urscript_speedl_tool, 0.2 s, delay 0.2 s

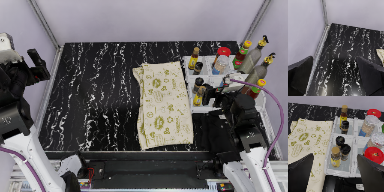R 264 692 441, -17 17 97, 99 0 17, 86. L -372 491 409, -21 20 96, 98 -1 21, 86. Camera 953, -2 86 51, 100 2 0

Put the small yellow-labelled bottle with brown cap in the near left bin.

halt
